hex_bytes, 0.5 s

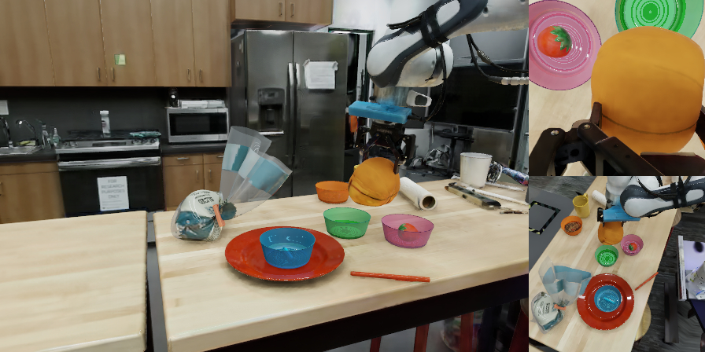R 296 212 904, -6 99 9, -74 -11 67, 82. Camera 373, 0 24 97, 100 1 0

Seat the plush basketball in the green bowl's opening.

ADE8F588780A80380B516
